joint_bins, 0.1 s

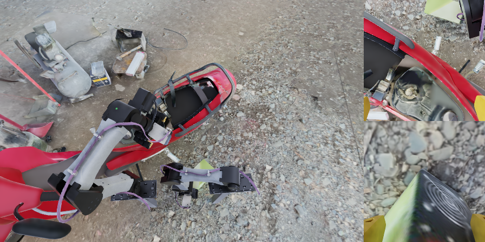R joints 77 201 84 27 -3 -91, 35 -31 136, -5 -1 -100, 21 98 -2, 76. L joints -33 66 76 -80 7 91, 180 91 833, 21 -28 -93, -78 52 -34, 93. Camera -167 -9 1467, 52 -1 -85, -6 -100 -3

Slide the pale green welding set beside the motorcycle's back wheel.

125 128 128 128 128 128 206 128 128 128 128 128 128 255
